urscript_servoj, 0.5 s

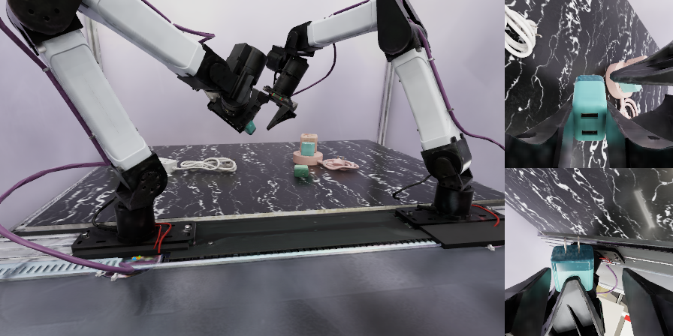R joints 36 117 108 -64 -27 70, 296 41 172, -5 53 -85, -52 -74 -43, 65. L joints -59 67 36 -2 -53 -77, 269 87 172, 95 -2 -32, 23 -65 72, 27. Camera -484 163 282, 95 -12 -30, -13 -99 0
servoj([0.6250, 2.0501, 1.8809, -1.1114, -0.4760, 1.2277]) # right
rq_move(63) # right
servoj([-1.0286, 1.1728, 0.6274, -0.0315, -0.9168, -1.3462]) # left
rq_move(177) # left

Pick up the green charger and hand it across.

servoj([0.6789, 1.9051, 1.6995, -1.0655, -0.1211, 1.1515]) # right
rq_move(60) # right
servoj([-0.7143, 1.1908, 0.8084, -0.3514, -0.6255, -1.3011]) # left
rq_move(255) # left
